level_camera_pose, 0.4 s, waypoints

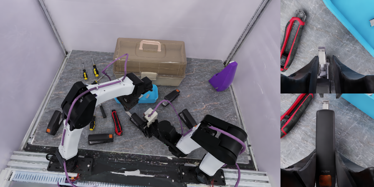R 20 806 344, -68 32 65, 69 0 72, 29. L -58 783 432, -35 90 27, 69 5 72, 23. Camera 854, 1 83 55, 100 -1 0
R505701336432532565569500572029 L486696358465590527569505572023

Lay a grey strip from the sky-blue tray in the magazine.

R505701336432532565569500572000 L483692357465590527569506572022
